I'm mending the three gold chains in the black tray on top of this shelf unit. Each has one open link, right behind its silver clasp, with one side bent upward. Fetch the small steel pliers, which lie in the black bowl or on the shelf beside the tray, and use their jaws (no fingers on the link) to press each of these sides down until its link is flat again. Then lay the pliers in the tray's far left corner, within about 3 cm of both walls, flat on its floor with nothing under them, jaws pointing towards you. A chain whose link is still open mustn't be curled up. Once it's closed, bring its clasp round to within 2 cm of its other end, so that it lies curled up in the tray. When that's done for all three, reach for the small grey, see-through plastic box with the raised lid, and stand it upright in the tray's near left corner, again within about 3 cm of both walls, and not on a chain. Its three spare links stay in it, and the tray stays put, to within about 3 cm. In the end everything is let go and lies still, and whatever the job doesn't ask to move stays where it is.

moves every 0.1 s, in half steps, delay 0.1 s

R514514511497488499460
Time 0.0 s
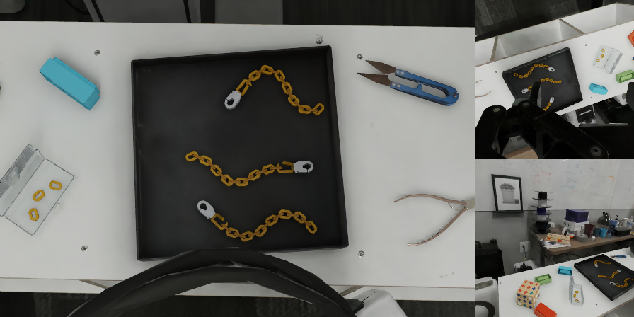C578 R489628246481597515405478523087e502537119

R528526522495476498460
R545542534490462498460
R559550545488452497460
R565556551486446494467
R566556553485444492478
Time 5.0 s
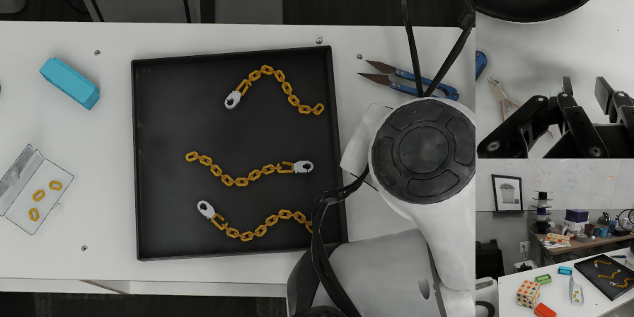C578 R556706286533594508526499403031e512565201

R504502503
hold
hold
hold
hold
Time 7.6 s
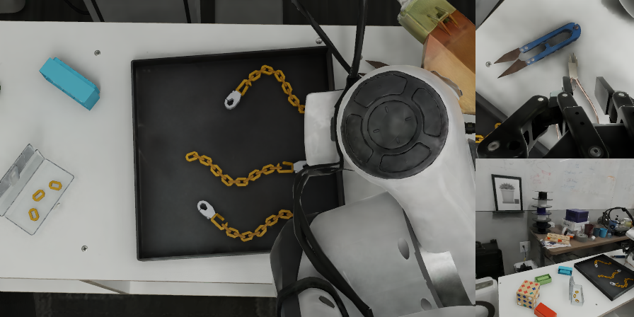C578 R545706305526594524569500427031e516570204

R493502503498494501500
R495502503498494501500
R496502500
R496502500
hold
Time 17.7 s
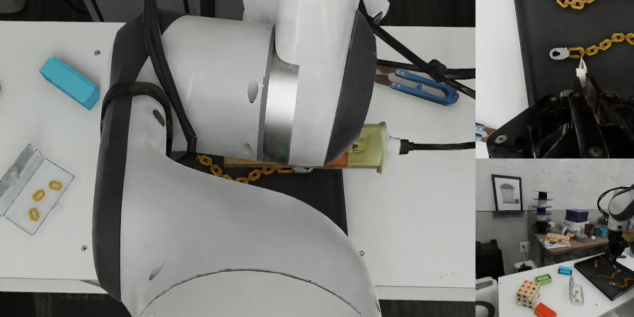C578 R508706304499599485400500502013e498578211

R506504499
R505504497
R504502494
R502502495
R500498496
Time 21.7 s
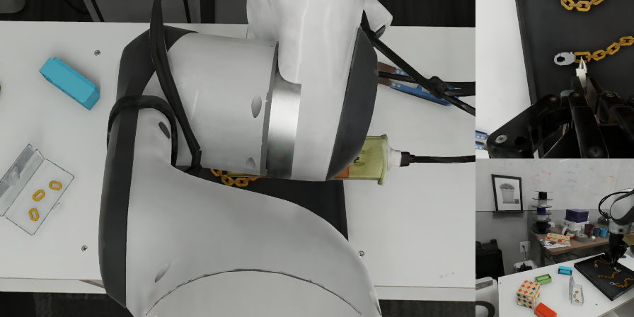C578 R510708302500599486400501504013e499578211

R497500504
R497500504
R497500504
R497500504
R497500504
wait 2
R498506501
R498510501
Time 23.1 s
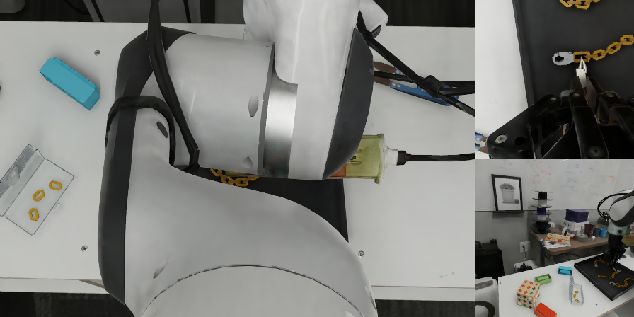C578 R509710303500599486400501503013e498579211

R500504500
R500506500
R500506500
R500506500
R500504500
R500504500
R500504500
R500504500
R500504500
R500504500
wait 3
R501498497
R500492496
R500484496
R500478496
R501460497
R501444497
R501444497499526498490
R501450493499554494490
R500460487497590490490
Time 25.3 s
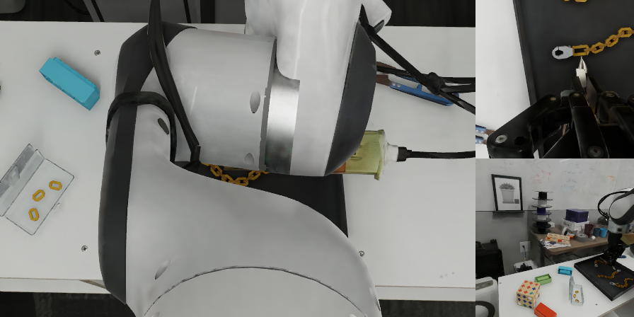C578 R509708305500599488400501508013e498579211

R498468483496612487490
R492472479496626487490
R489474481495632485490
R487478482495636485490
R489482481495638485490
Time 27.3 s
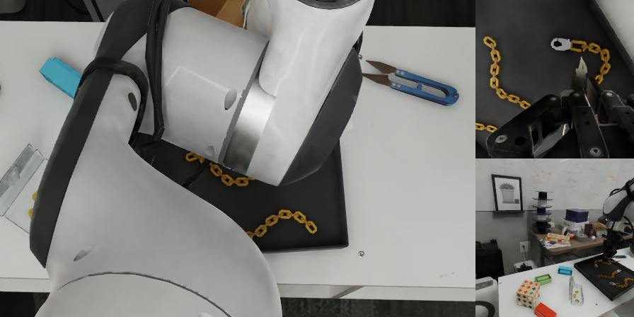C578 R505706314492600506556499583013e486581211

R482500495503528505490
R484498494503524505490
R484494494501518506490
R486488494501514506490
R486482494500510504490
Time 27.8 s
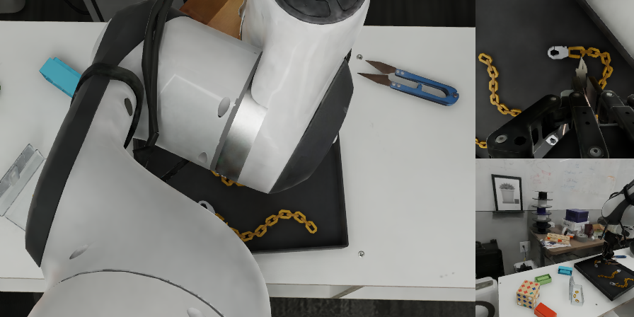C578 R505709315492599508564499577013e486582211

R487480495502508504490
R487480495502506504490
R488480494502506504490
R494482492
R497484490
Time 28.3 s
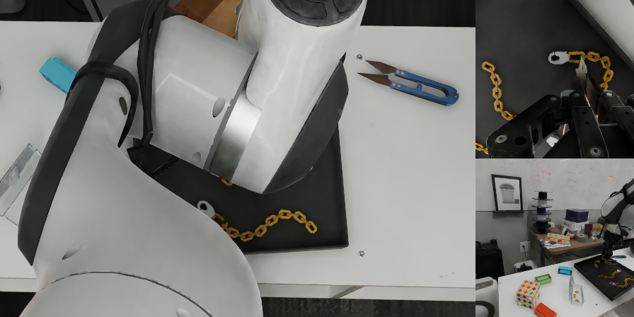C578 R503708315491599509567499574013e485582211

R499488489
R500494491
R500498496
hold
hold
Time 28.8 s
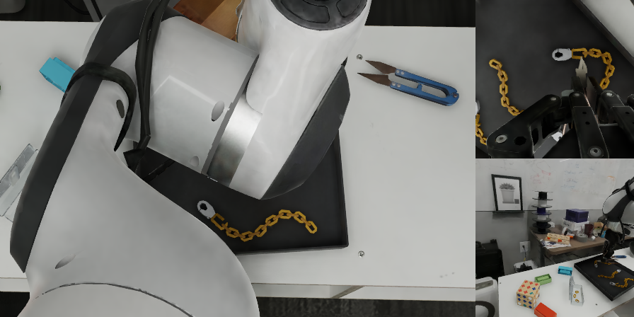C578 R503706314491599509568500573013e484580210

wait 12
R499508503
R498514501
R498516501
R497514504
R498510505
R499506507
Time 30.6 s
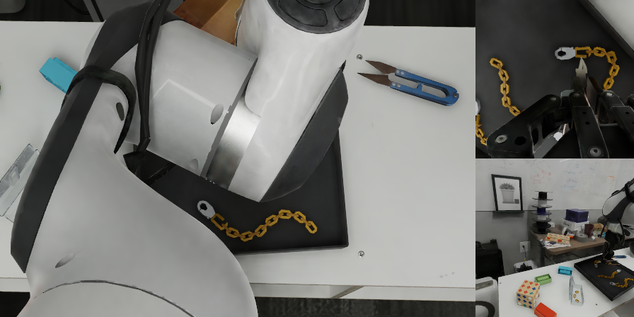C578 R503707313491599508568500574013e484580210

R499504507
R499502507
R499504507
R500504504
R500502504
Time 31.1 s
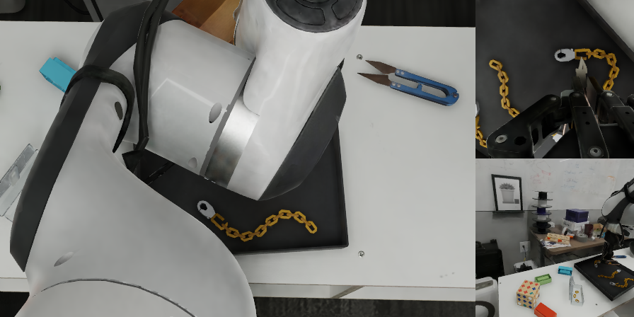C578 R502708314491599508567500574012e484581210

hold
hold
hold
hold
hold
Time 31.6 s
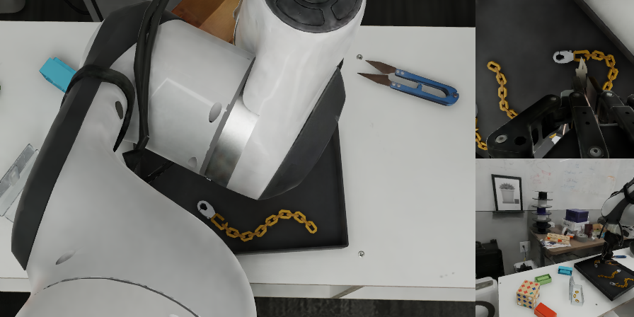C578 R502708314491599509568500574012e484581210

R500504500
R500508500
R500508500
R500506500
hold
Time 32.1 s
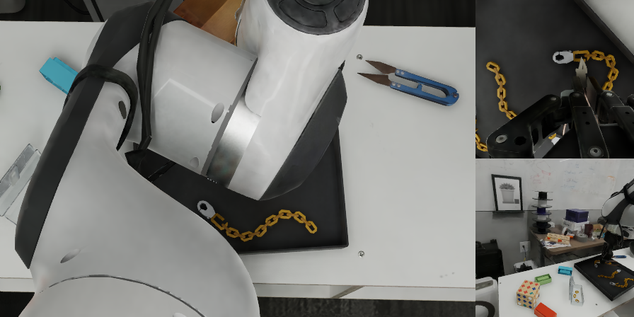C578 R503708314490599509568500574012e484581210

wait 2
R500504500
R503508501
R503508501
R503506501
hold
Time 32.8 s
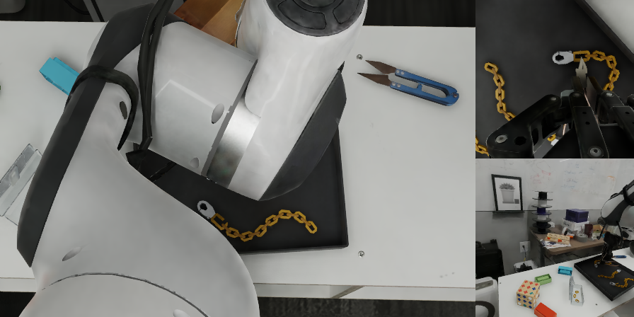C578 R503710314491599509568500574012e484582211

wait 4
R499504498
R499508498
R499506498
R499506498
R499506498
R499506498
R499506498
R499506498
R499506498
R499506498
R500498496
R499490494
R499474494
R499460494
R497452484498486501490
R494446474498474501490
R491450464497460499490
R492458451496450500490
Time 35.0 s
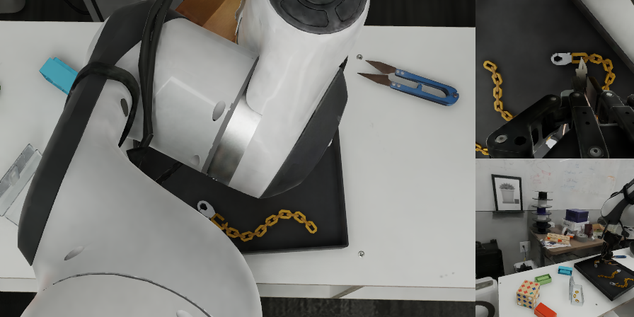C578 R502708315490599510562499578012e485581211

R491466440496446500490
R490470434494442501490
R493470430493442499490
R493468430495442498490
R493468430495442498490
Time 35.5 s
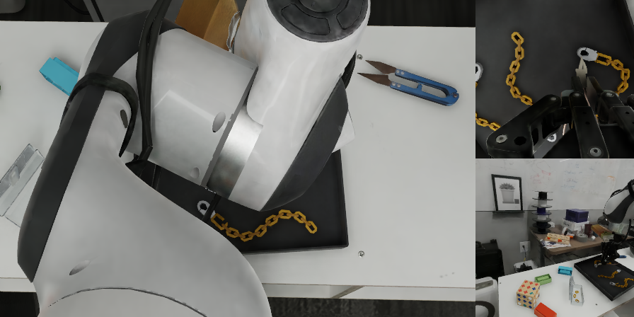C578 R500707310488599506533498594012e487577209

R493468430496442500490
R493468430496440500490
R495470431496440500490
R495470431496440497490
R497470430496442497490
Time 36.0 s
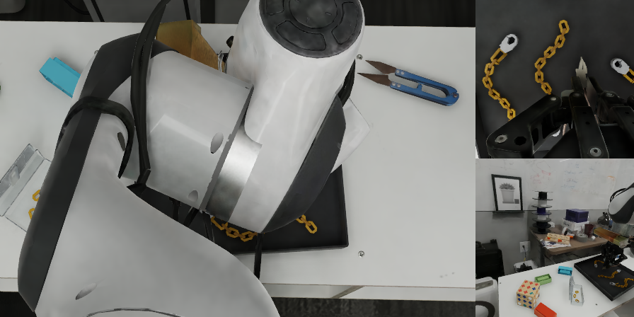C578 R498707303486599501497499600012e489573207

R497470430496442497490
R498470432496442497490
R499472434496442497490
R500474436498442496490
R502476439498444496490
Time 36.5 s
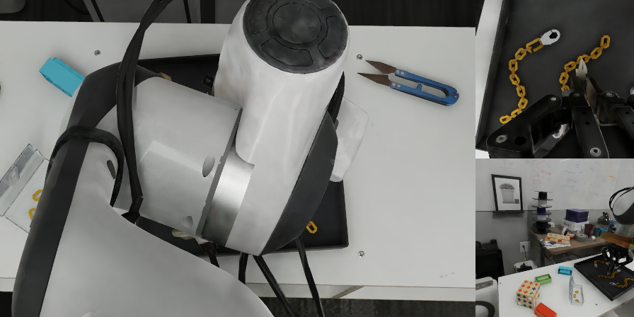C578 R496706295487599496462499593012e490569204

R502478444498448496490
R505478451498458496490
R508484461498470496490
R510488466498478496490
R512494470498482496490
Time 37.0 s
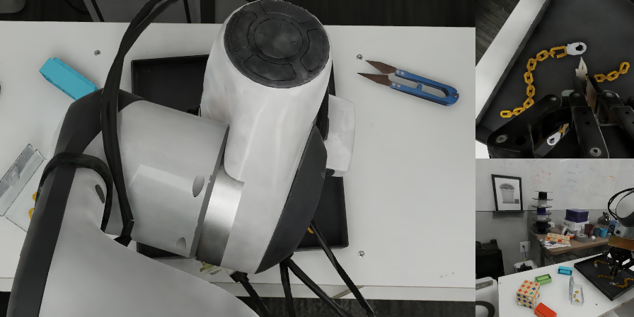C578 R494707290488599492439499579012e491567203

R513496472498484496490
R515494475500488496490
R515490480500492496490
R515488481499496494490
R514486482497496495490
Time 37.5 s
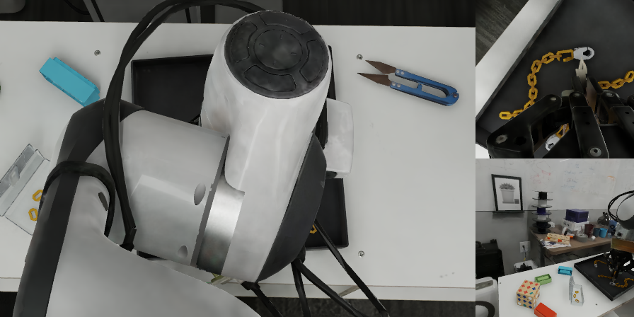C578 R494708289488599492434498575012e492567203

R514486482497496495490
R514486482497498495490
R510484484
R506484486
R504486489
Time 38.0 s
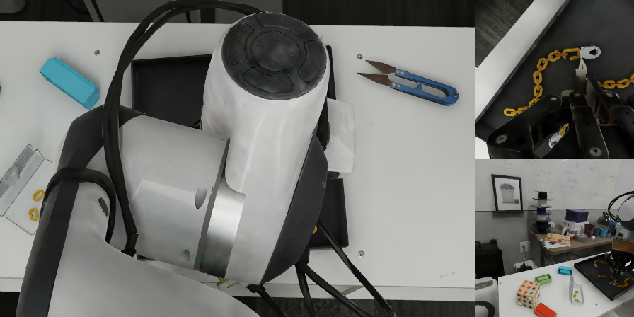C578 R495708288490599491432500574012e492567203

R501490493
R500496496
hold
hold
hold
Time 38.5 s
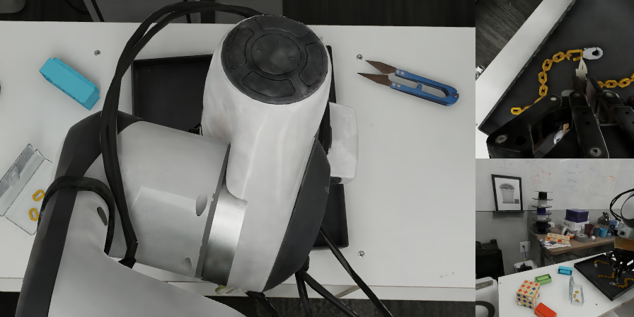C578 R495706287490599491433500575012e492565201

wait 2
R500506500
R501510502
R501510502
R501510502
R501510502
R501510502
R502508504
R500506504
R501504506
R499502507
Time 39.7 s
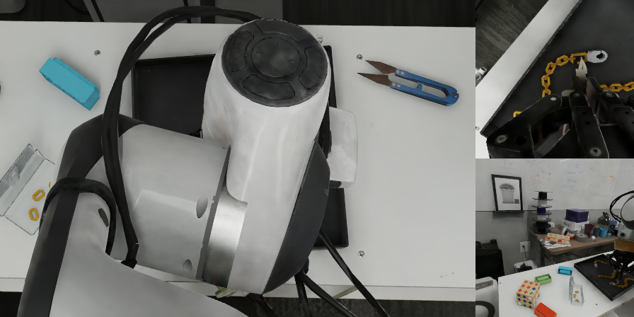C578 R496708285491599490433501575012e492565202

R500500509
R500500509
R499500507
R500500504
R499502503
hold
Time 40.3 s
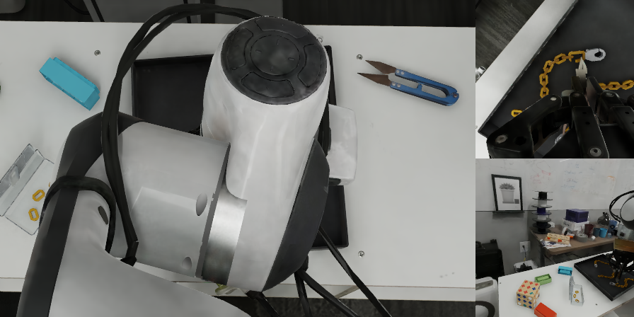C578 R496708286491599490433501575012e492566202

hold
hold
hold
R500502500
R500506500
R500506500
R500506500
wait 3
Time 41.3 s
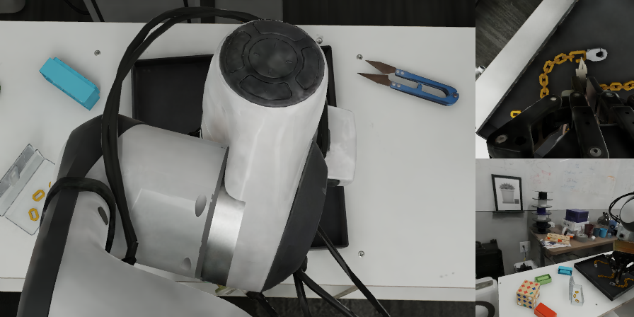C578 R496709286491599491433501575012e492566203

hold
R500504500
R501508497
R502508499
R502506499
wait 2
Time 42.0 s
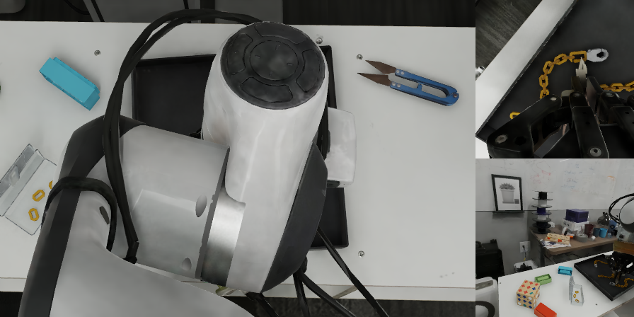C578 R496710286491599491434501575012e492567203

hold
R500504500
R500508500
R500506500
R500506500
R500504500
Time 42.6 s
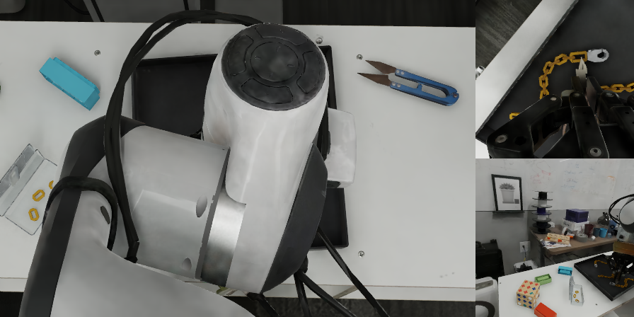C578 R496710286491599491433501575012e492567203

R500504500
R500504500
R500504500
R500504500
R500504500
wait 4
R501496497
R500488496
R500474496
R500460496
R491452504499488503490
R482446513497476504490
R471450518494462505490
R465458524491454504490
R462468527488448503490
R467480532487446502490
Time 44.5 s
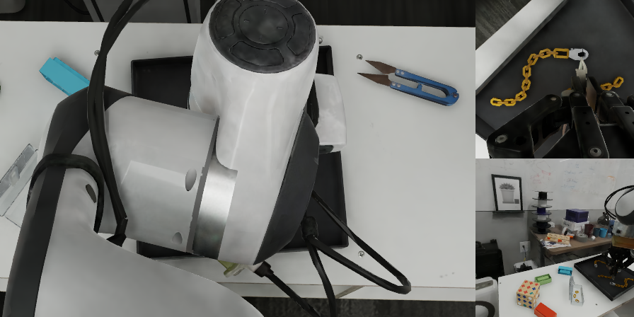C578 R491705290489599489422498562012e492568203

R468488535487444502490
R469494537487444500490
R470494539488444499490
R471492541488444497490
R473490540488444497490
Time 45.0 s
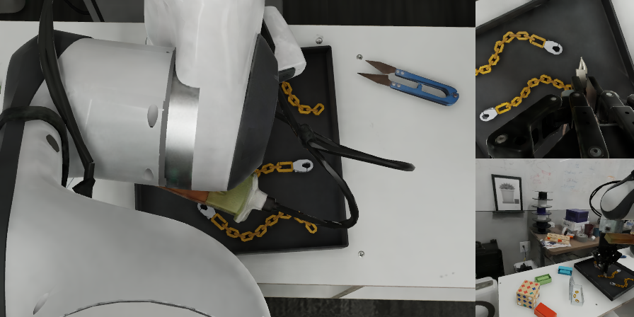C578 R483704296491598480405498532012e491575208

R474490542488444497490
R477496540488446494490
R483502539490450494490
R492502530492466493490
R502508521495476494490
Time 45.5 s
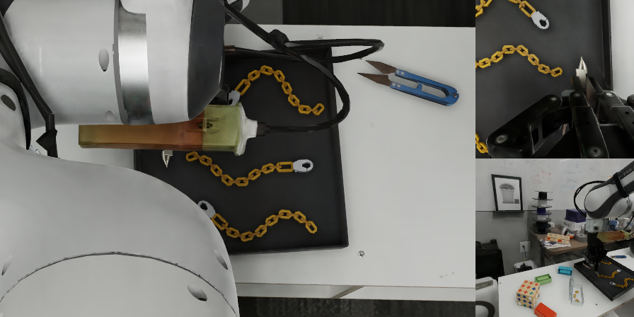C578 R477705302497596473400497501012e489585213

R509508514495484494490
R510506506497488493490
R511502504496492491490
R510500502497494493490
R509494500497496493490
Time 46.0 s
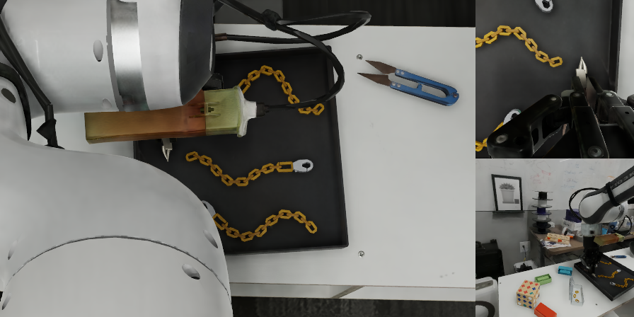C578 R476710305499596472400497493012e489592216

R508494498497496493490
R509496496498496492490
R508494494498496492490
R509492496498496492490
R509492496498496492490
R509492496498498492490
R509492496498498492490
R509492496498498492490
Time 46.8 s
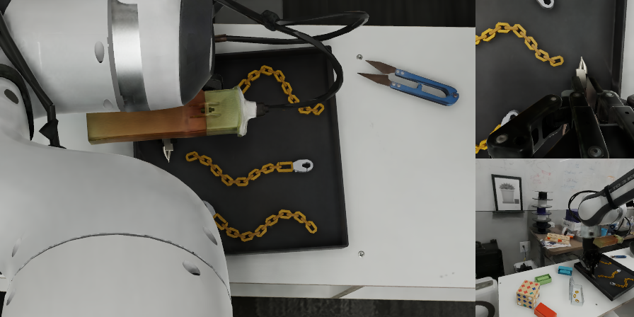C578 R476712305499596471400497492012e489594216

R508492494498498492490
R506492495
R503492496
R499492498
R497492499
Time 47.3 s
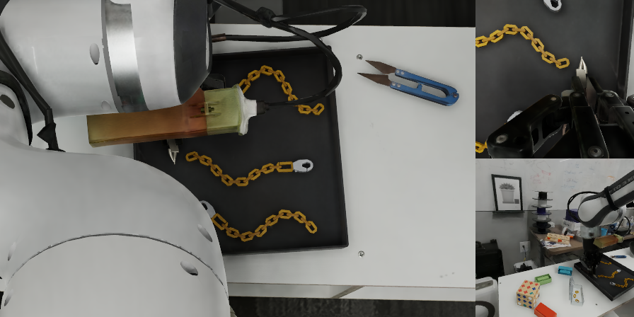C578 R478712304503596471400500490012e488594216

R496492500
R497492499
R497494499
R499496498
R499496498
R501496497
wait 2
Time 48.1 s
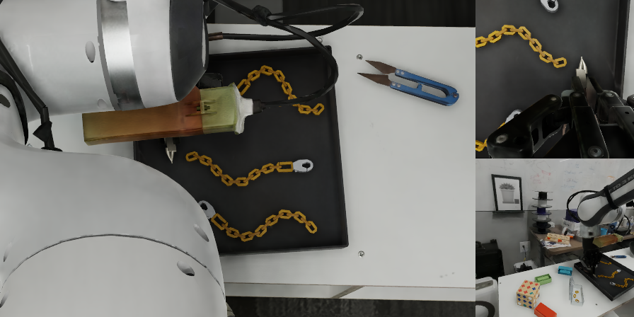C578 R477711304503596471400500491012e488594216

hold
hold
hold
hold
hold
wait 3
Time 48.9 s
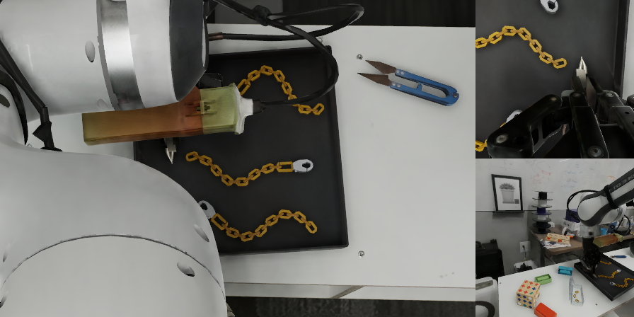C578 R477711304503595470400500491012e488594216

hold
hold
hold
hold
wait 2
R499502503501500502519
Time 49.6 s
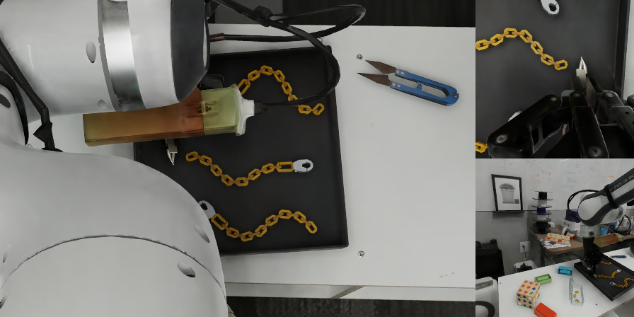C578 R477711304503595470400501491012e488593216

R499502503501500502519
R499502503501500502519
R499502503501500502510
R497502504
hold
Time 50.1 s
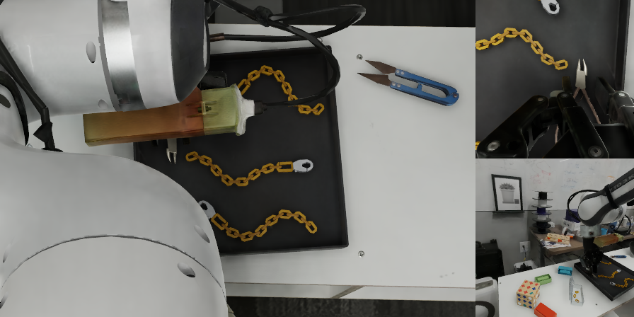C578 R477711304503595470400501491031e488593216

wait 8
R499482498501504502500
R500462496501510502500
R513456494504526500500
R525456492506540499500
R539468488508550498500
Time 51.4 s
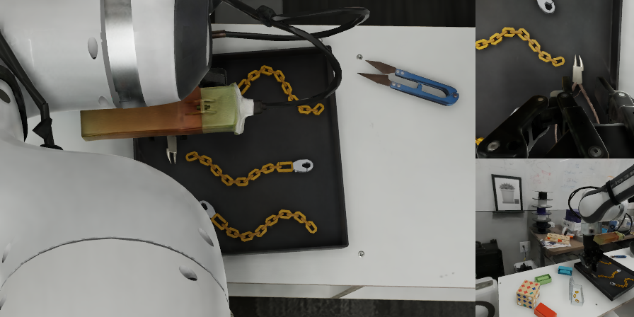C578 R477708305500596472400499496031e489591215

R547478482508554498500
R549488476507556497500
R547490473507558497500
R544490472507558497500
R544490472507558497500
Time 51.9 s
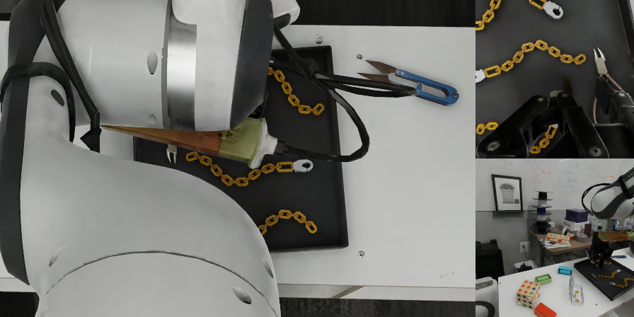C578 R486706305493598479404500528031e492583213

R544488472506558495500
R542488473506558495500
R541488474506558495500
R541488474506556495500
R541488475505556493500
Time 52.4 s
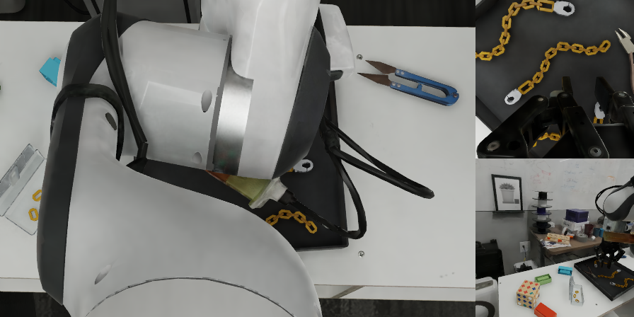C578 R496706303490599488419500559031e494577210

R540488476505556493500
R538488477505556491500
R536488478505556491500
R536488478503556492500
R534490479503556492500
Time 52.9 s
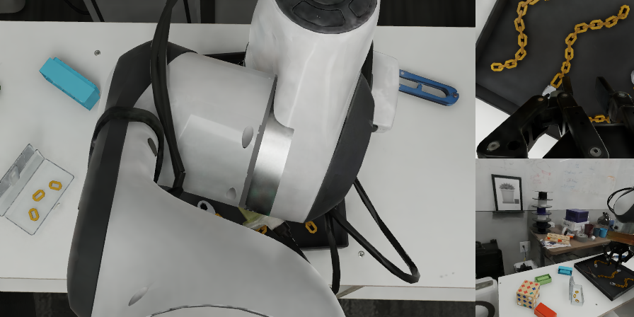C578 R506706300492600495444500583031e495572207

R535490481503556492500
R532490482502554490500
R519490484501540493500
R512494488501536493500
R508496489502534495500
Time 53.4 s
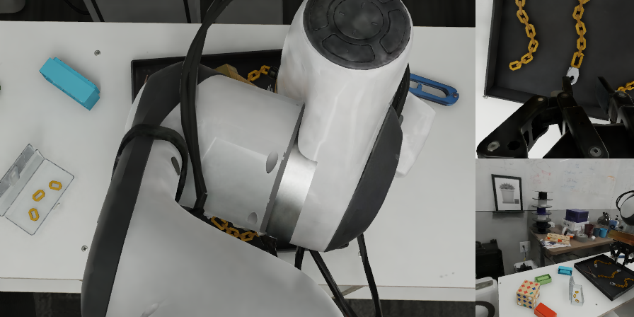C578 R514706298496600499472500596031e493570206

R507498492502532495500
R504498494500524496500
R497502495499518498500
R494508496499516498500
R492514497499516498500
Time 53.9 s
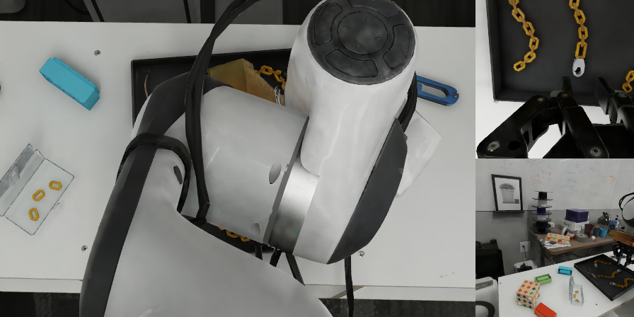C578 R517706297499600500487500599031e492570205

R493516499501514497500
R492514502501510497500
R492512502499506498500
R493508503
R491506504
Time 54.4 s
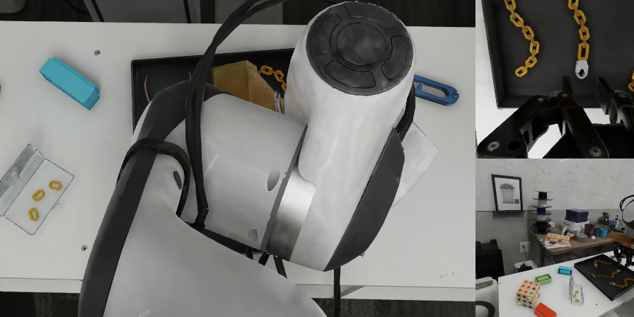C578 R517708296499600500493500600031e492570205

R491504504
R491504504
R491504504
R495504504
R498502505
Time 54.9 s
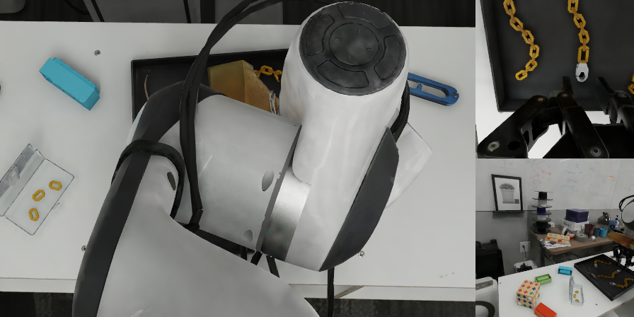C578 R516708296499600500494500600031e491571205

R501502506
R503500505
R502500504
hold
hold
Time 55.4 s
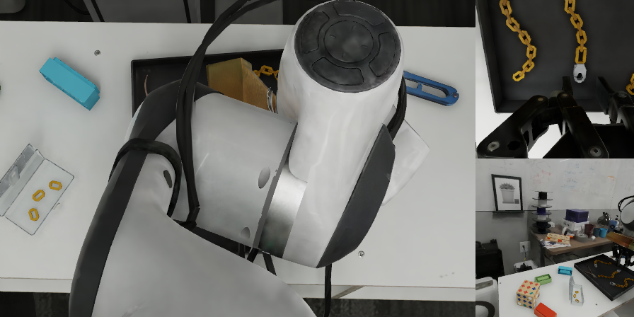C578 R516708297500600500494500600031e491571206

hold
hold
hold
R497504499
R494510501500502500500
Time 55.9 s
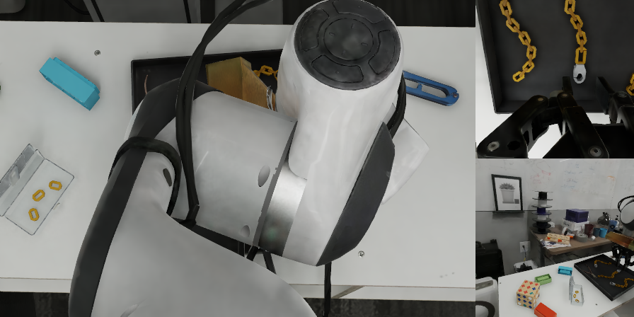C578 R516708297500600499494500600031e491571206

R494514501
R492520502
R491520500
R491522500
R492516502
R491510504
